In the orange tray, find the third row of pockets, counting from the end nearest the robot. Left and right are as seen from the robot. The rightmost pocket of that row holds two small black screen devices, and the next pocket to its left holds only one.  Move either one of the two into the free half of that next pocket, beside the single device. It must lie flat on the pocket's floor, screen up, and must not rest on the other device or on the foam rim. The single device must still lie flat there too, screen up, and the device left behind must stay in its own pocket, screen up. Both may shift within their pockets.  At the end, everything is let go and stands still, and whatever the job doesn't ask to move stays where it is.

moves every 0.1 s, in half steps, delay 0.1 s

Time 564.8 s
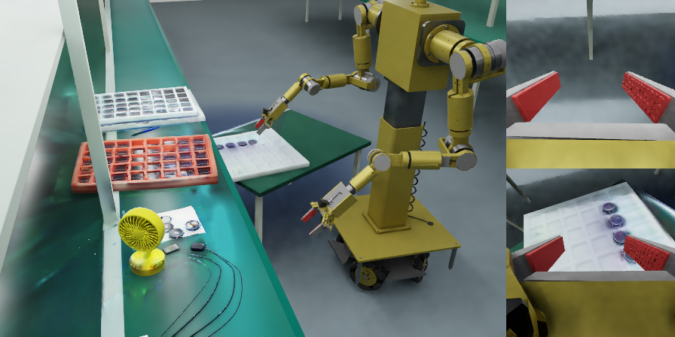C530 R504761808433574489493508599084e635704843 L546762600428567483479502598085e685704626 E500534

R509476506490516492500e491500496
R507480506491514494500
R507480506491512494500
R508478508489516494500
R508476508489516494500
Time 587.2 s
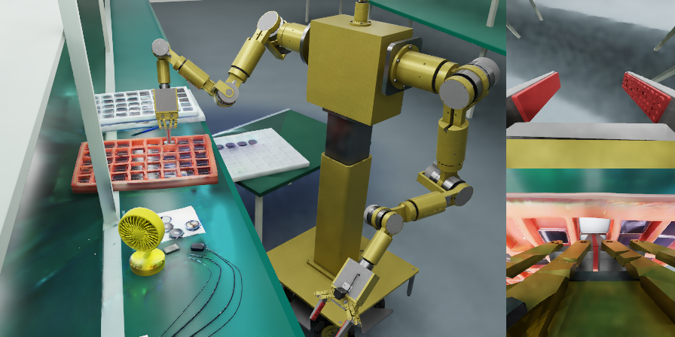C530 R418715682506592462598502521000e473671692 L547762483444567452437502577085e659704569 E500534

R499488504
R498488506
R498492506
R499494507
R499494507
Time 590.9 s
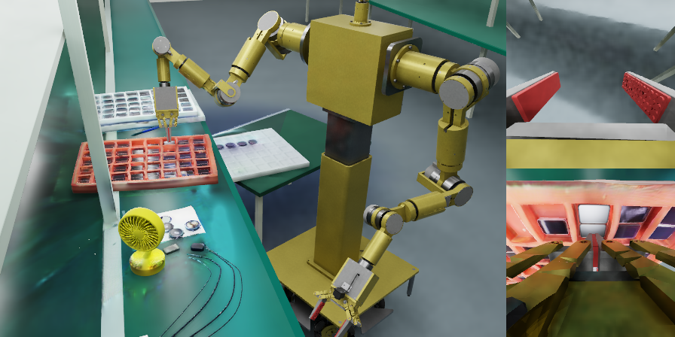C530 R419713680506593463598502520000e474671691 L547762483443567452437502577085e659704569 E500534

R501500506
R499500504
R499498504
R501498506
R499500504
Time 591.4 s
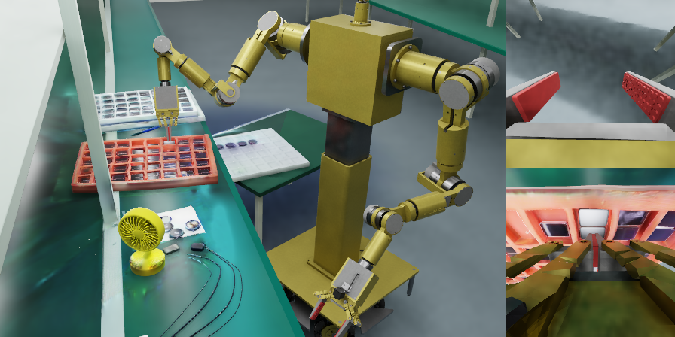C530 R419713681505593463598502519000e473671692 L547762483443567452437502577085e659704569 E500534

R499502504
R500504503
R500504503
R500504503
R499504504
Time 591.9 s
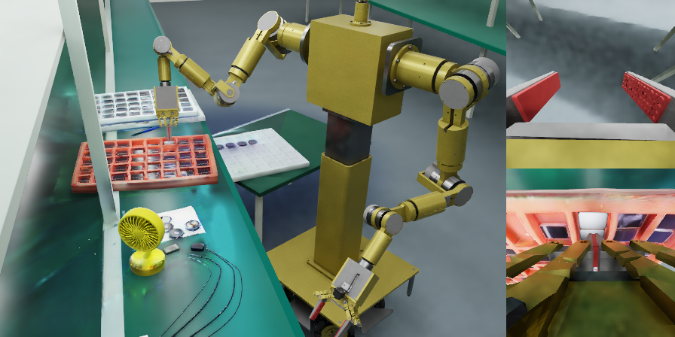C530 R419713682505593462598502519000e473671692 L547762483443567452437502577085e659704569 E500534

hold
hold
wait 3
R500504500503500500500
R500510500
R500508500
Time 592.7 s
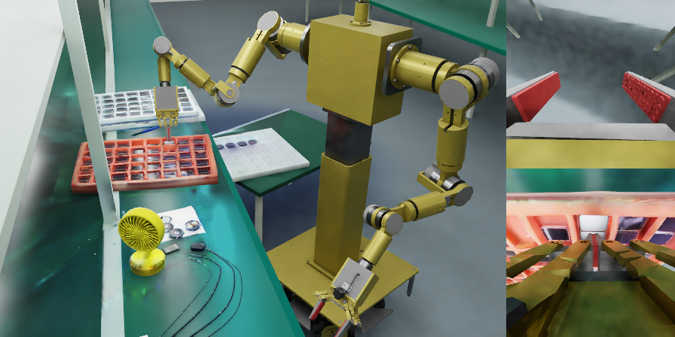C530 R419714682505593463598503520000e473672693 L546762483443567452437502577085e659704569 E500534

R499506502
R499506502
R500506500
R501504496
R501502493
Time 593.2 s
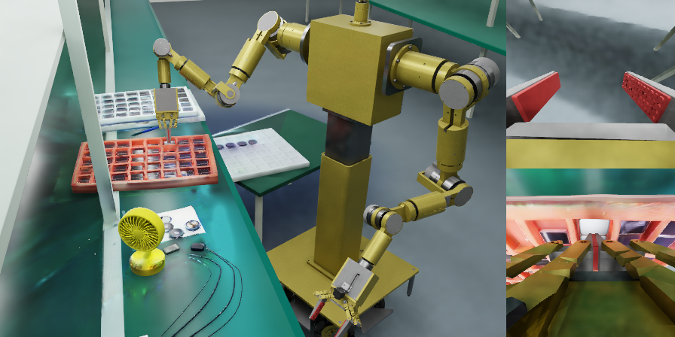C530 R418715683505593464598502519000e474672693 L546762483443567452437502577085e659704569 E500534

R502500491
R502500491
R501500496
R500500497
R500502503
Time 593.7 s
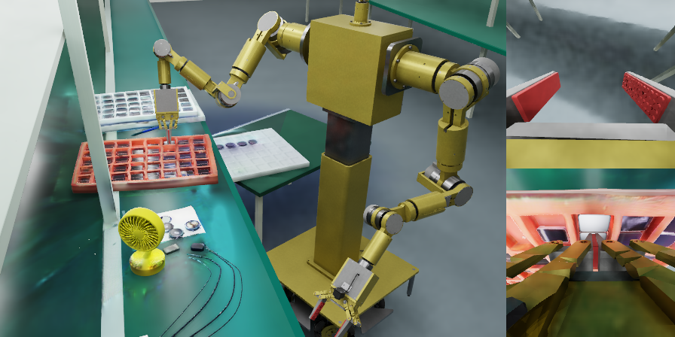C530 R419716681505593464598502519000e474673692 L546762483443567452437502578085e659704569 E500534

R498502509
R497500513
R497500513
R497502510
R499502507
R499500507
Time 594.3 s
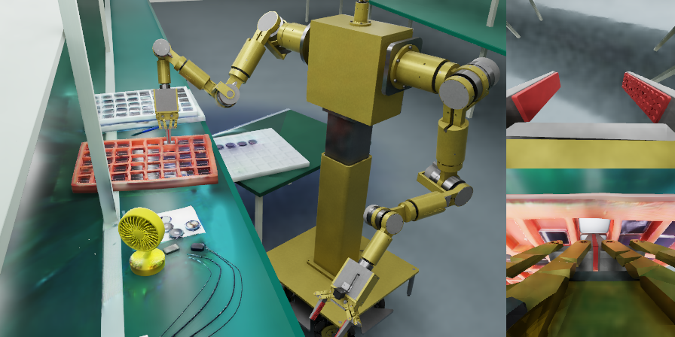C530 R418716682505593463598502520000e474673693 L547762483444567452437502577085e659704569 E500534

R499498507
R499496504
R499494502
R500492503
R500490503
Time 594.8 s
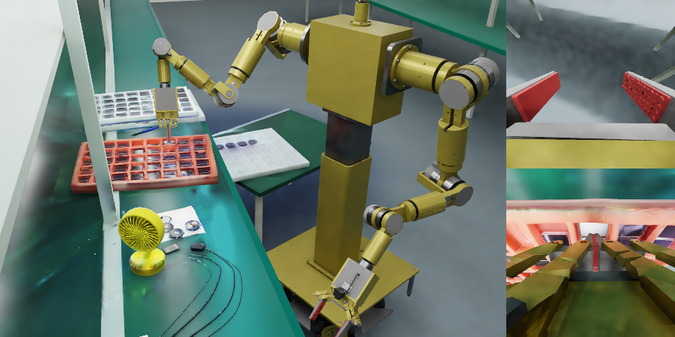C530 R418715684505593463598502520000e473672694 L547762483444567452437502577085e659704569 E500534

R497488503
R499490504
R499492504
R498492506
R498494506
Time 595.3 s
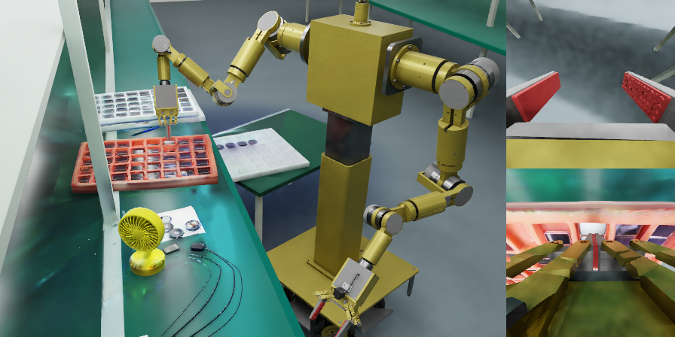C530 R418713685506593463598502520000e472671694 L547762483444567452437502577085e659704569 E500534

R498496506
R500496497
R503496490
R502498488
R502498488
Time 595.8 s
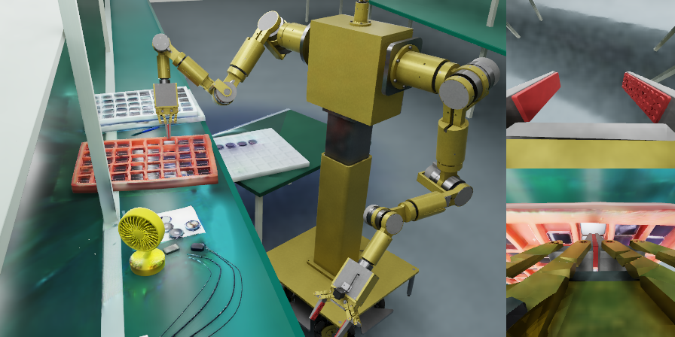C530 R418712685505593463598502520000e471671694 L547762483443567452437502577085e659704569 E500534

R503498490
R500498490
R502498491
R502500491
R501500493
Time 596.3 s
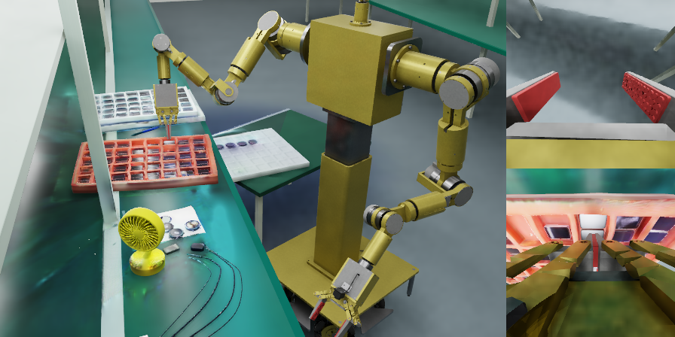C530 R419711683505593463598502520000e472670692 L547762483443567452437502577085e659704569 E500534

R501500493
R501500493
R502500494
R501500496
R501500496
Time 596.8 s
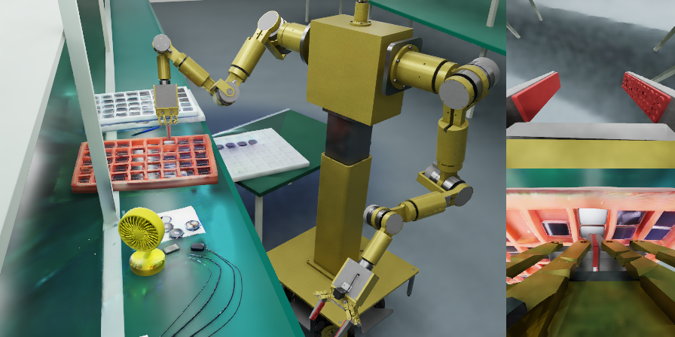C530 R419711681506593463598502520000e473670692 L547762483443567452437502577085e659704569 E500534

R500502497
R500504497
R501504498
R501504498
R500504497
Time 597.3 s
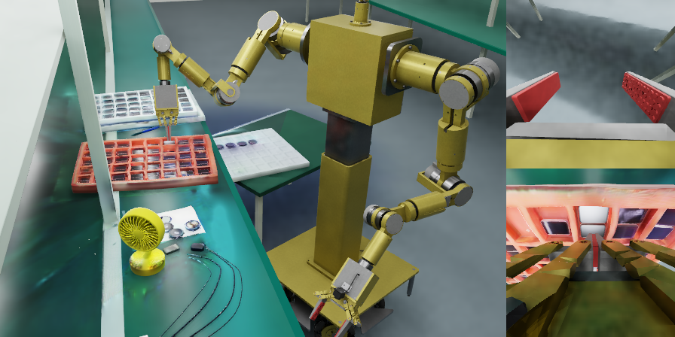C530 R419712680505593463598502520000e473670691 L547762483443567452437502577085e659704569 E500534

R500504497
R501504498
R501504498
hold
hold
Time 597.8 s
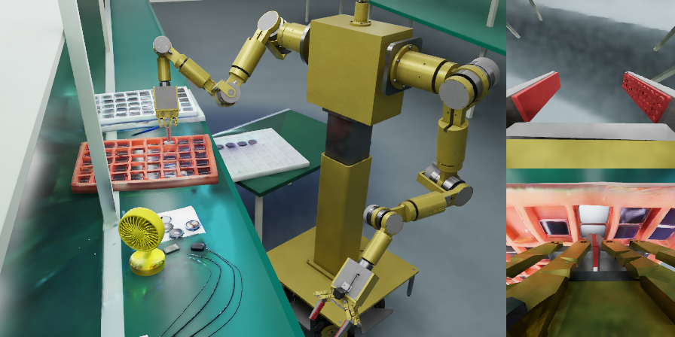C530 R419713680505593463598502520000e474671691 L547762483443567452437502577085e659704569 E500534

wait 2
R500502503
R498502506
R498502506498502499500
R499504507
R499502507
R499502504
R499504502
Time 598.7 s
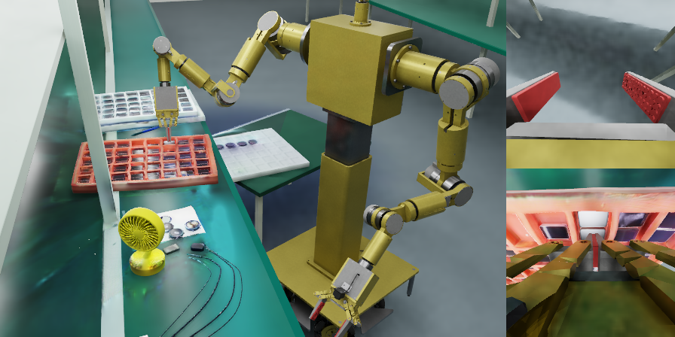C530 R419713681505593463598502518000e473671692 L547762483443567452437502577085e659704569 E500534

R499504502
R500504503
R500506503
R499504502
R500504500
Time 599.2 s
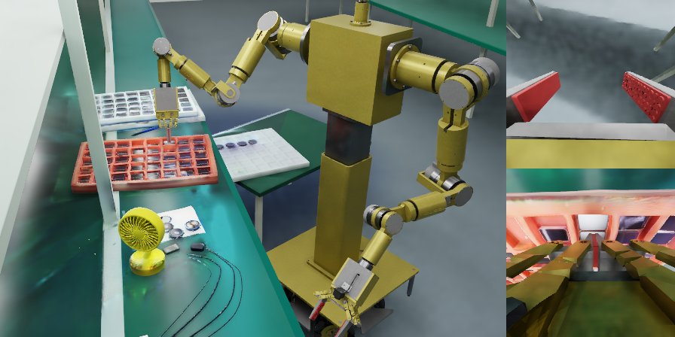C530 R419714682505593463598502518000e474672692 L547762483443567452437502577085e659704569 E500534

R500504500
R500504500
R500504500
R500504500
R500504500
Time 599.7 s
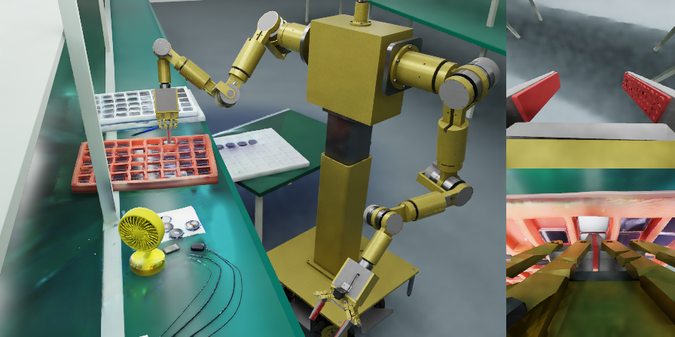C530 R418715682505593463598502518000e474672693 L547762483443567452437502577085e659704569 E500534

R500504500
R500502503
R502500501
hold
hold
R500502500
R498504499
R500502500
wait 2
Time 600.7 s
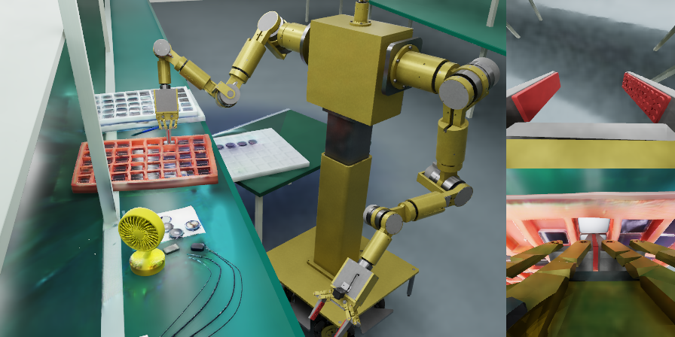C530 R418716682505593462598502518000e474673693 L546762483443567453437502578085e659704569 E500534

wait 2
R500500503
R499500507
R496500507
R498502506
R499502507
R499500507
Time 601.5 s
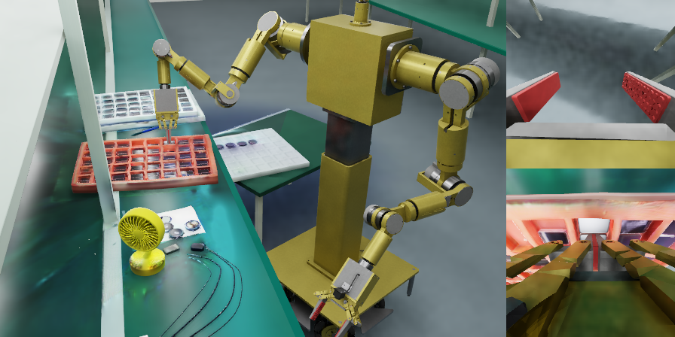C530 R418716682506592462598502519000e474673693 L547762483444567452437502577085e659704569 E500534

R499496504
R499494504
R499492504
R499490504
R499490504
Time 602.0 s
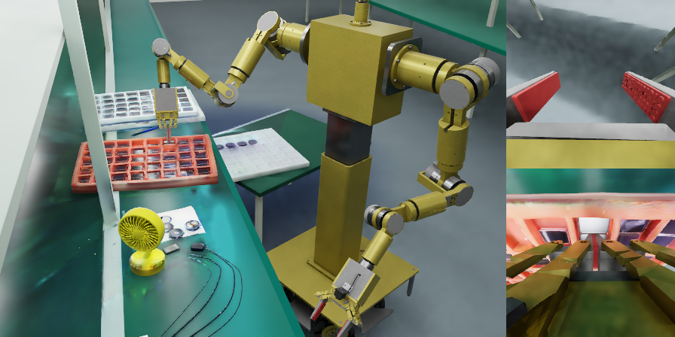C530 R418715683506592462598502520000e473672693 L547762483444567452436502577085e659704570 E500534

R498490506
R499490507
R498492509
R496494507
R498496509
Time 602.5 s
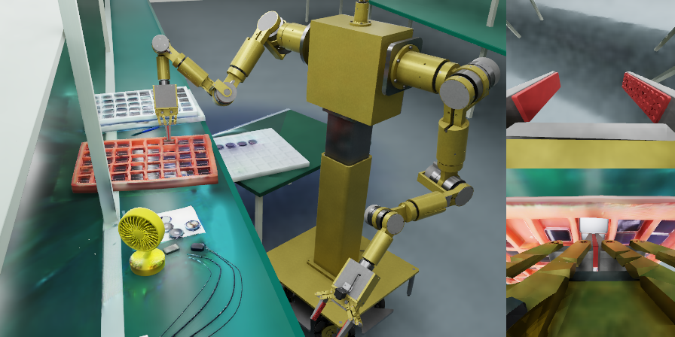C530 R418712684506592462598502520000e471671693 L547762483444567452436502577085e659704569 E500534

R500498500
R502498488
R502496488
R502498488
R502498491
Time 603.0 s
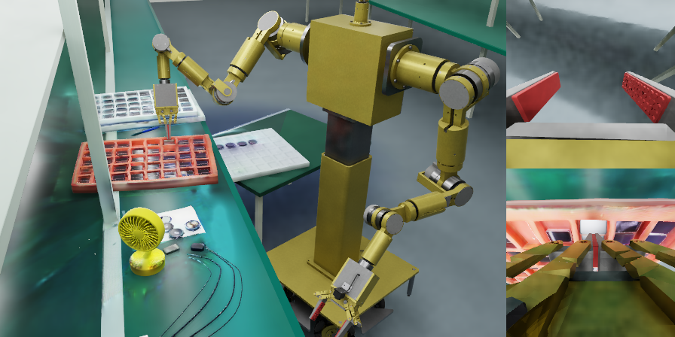C530 R418712684505593463598502519000e471671693 L547762483444567452437502577085e659704569 E500534

R502498491
R502500491
R501500493
R501500493
R501500493
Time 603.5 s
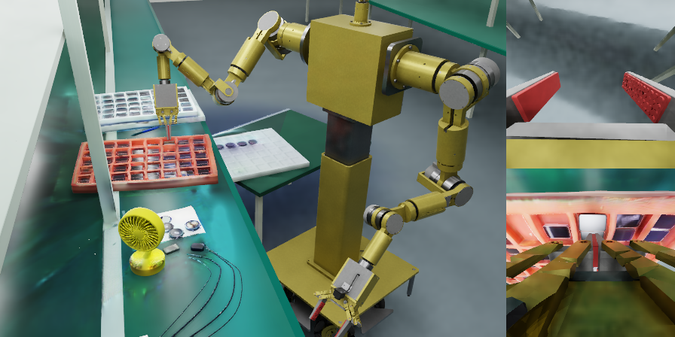C530 R419711682506593463598502519000e472670692 L547762483444567452437502577085e659704569 E500534

R502500494
R502500494
R501500496
R501500496
R500502497
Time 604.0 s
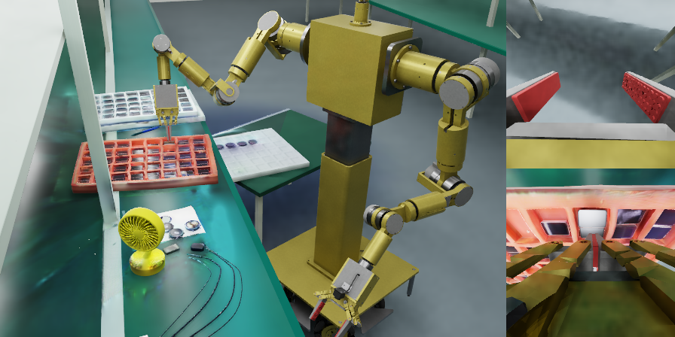C530 R419711681506593463598502519000e473670691 L547762483444567452437502577085e659704569 E500534

R500504497
R500504497
R500504497
R501504498
R501504498
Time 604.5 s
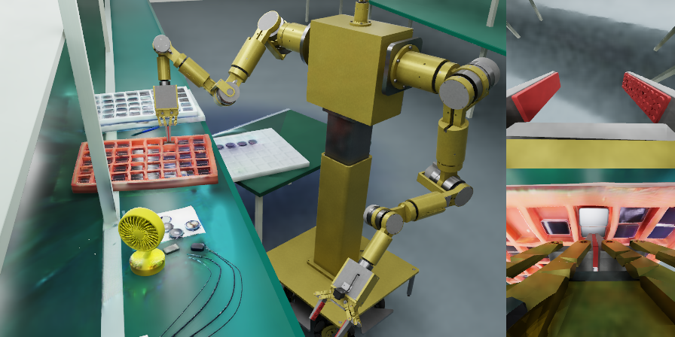C530 R419712680505593463598502519000e473670691 L547762483444567452437502577085e659704569 E500534

R500504497
R500504497
hold
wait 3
R502506501
R500512503
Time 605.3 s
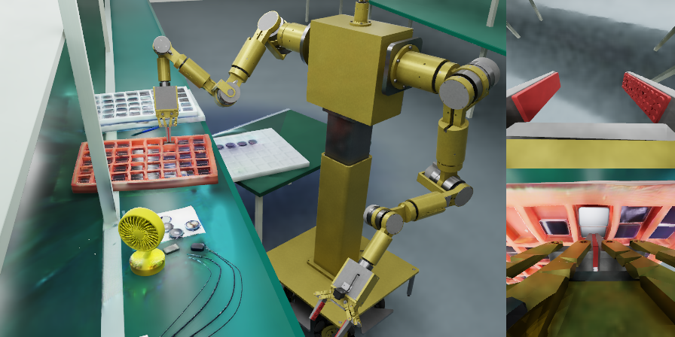C530 R419713680505593463598502519000e474671691 L547762483444567452437502577085e659704569 E500534

R500510503
R500506503
R498502509
R497500513
R497498513
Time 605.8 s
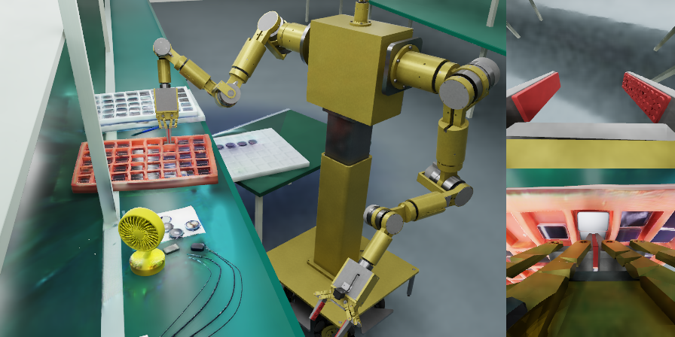C530 R419714681505593463598502518000e474672692 L547762483444567452437502577085e659704569 E500534

R498498512
R498496509
R498494509
R498492509
R498492509
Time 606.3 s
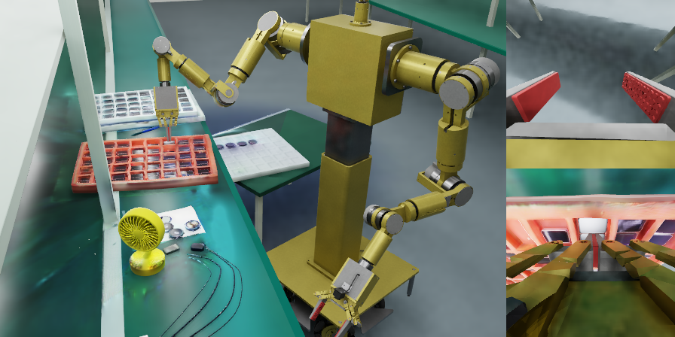C530 R419714683506593463598502519000e473672693 L547762483444567452437502577085e659704569 E500534

R498494506
R499494507
R498496509
R497498510
R498498506
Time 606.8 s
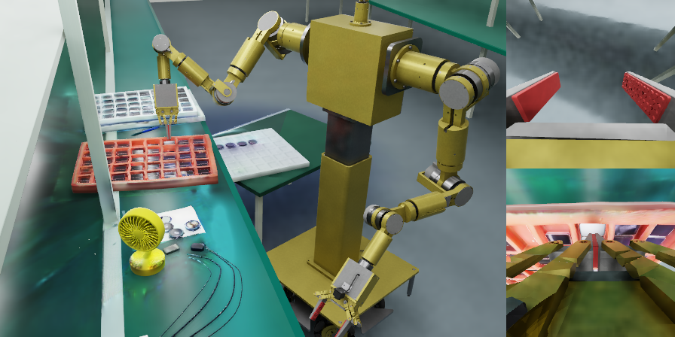C530 R418712686505593463598502519000e471671694 L547762483444567452437502577085e659704569 E500534

R499498504
R499500507
R498500506
R498500506
R499500507
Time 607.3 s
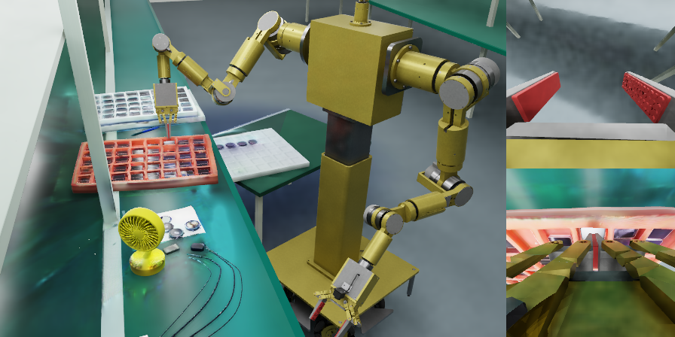C530 R418712687505593463598502518000e471671695 L547762483443567452437502577085e659704569 E500534

R499498504
R500488500
R500480500
R500488500
hold
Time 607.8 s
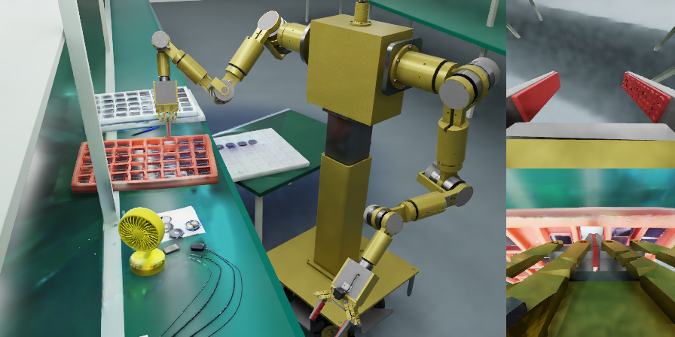C530 R418710688506593463598502519000e470670695 L547762483443567452437502577085e659704569 E500534

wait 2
R501502493
R502502488
R503502487
R503502487
R502502488
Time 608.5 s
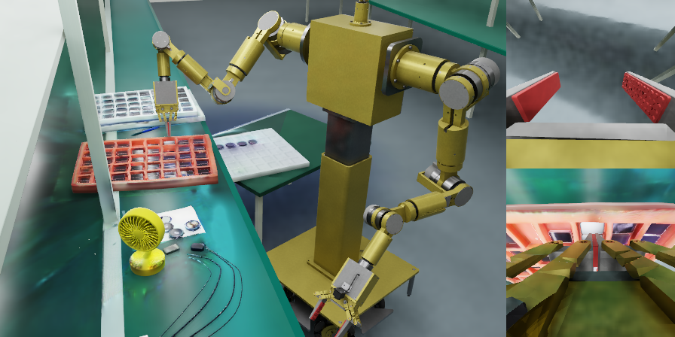C530 R418710686506593463598502519000e470670694 L547762483443567452437502577085e659704569 E500534

R500502490
R501504493
R502506494
R502506494
R501504496
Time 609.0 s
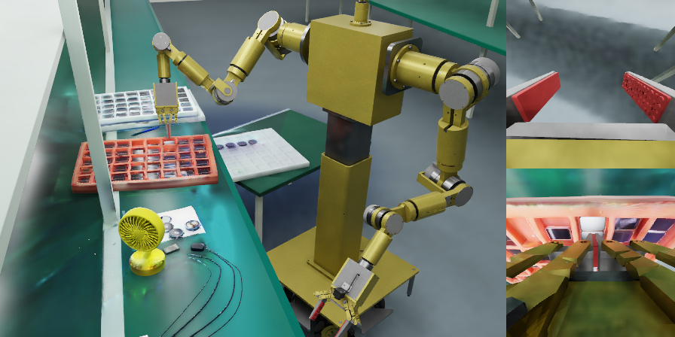C530 R418711684506593463598502519000e471670693 L547762483443567452437502577085e659704569 E500534

R501504496
R501504496
R500504497
R500504497
R501504498
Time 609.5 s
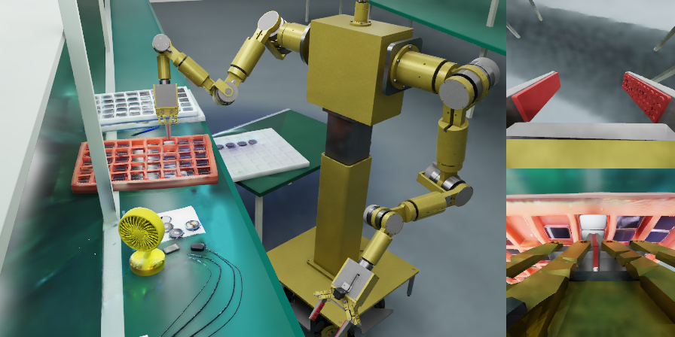C530 R418712683505593463598502519000e472671693 L547762483443567452437502577085e659704569 E500534

R501504498
R501504498
R500504500
R500504500
R500506500
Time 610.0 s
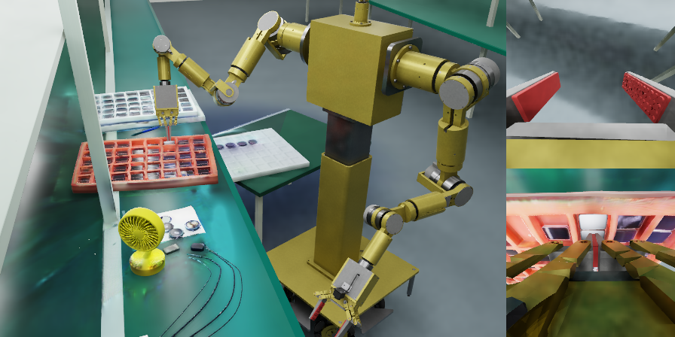C530 R419712682505593463598502519000e473671692 L547762483443567452437502577085e659704569 E500534

R500506500
R501504498
hold
hold
hold
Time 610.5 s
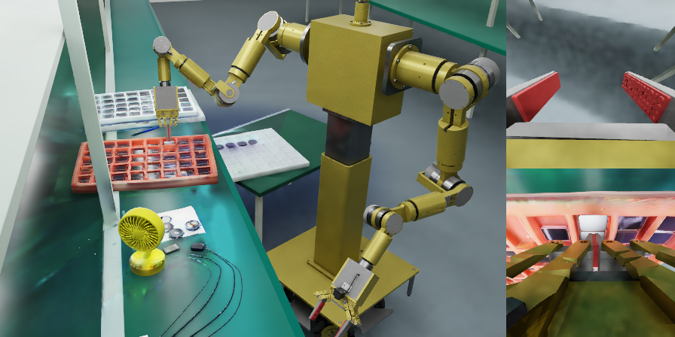C530 R419713682505593463598502519000e473672692 L547762483443567452437502577085e659704569 E500534

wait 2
R498506499503498500500
R498510496
R501510496
R501508498
R500508500
R500506500
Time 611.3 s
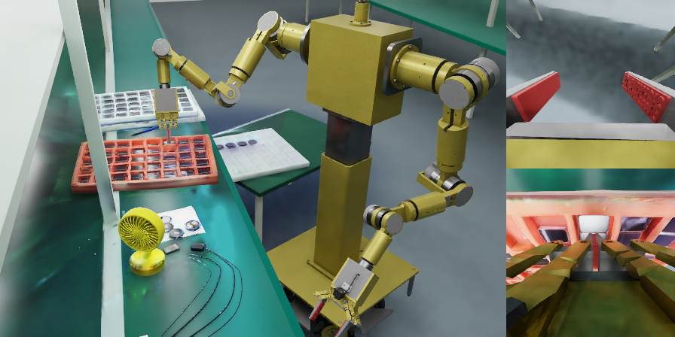C530 R418716682506593464598502520000e474672693 L547762483443567452437502577085e659704569 E500534

R500504503
R499502507
R499502507
R499502507
R499502507
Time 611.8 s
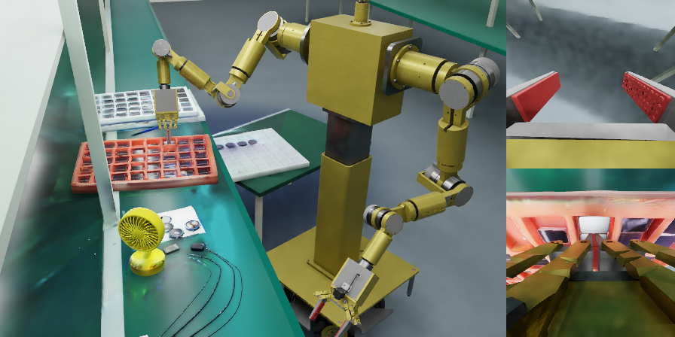C530 R418716682506593463598502520000e474673693 L547762483444567452437502577085e659704569 E500534

R499502507
R498500506
R498500506
R499498504
R500496503
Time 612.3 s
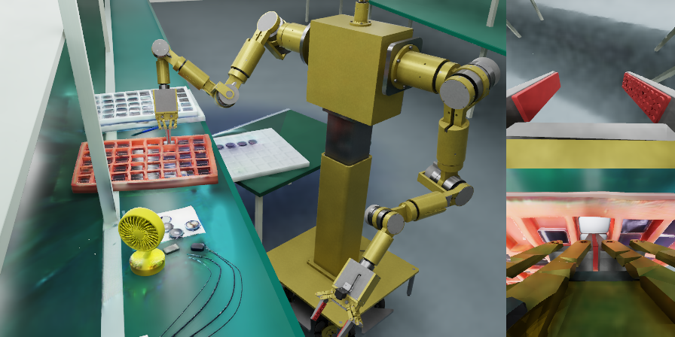C530 R418716682506593463598501521000e473672693 L548762483444567452436502577085e659704570 E500534

R500492503
R499488504
R497488503
R499490504
R499492507
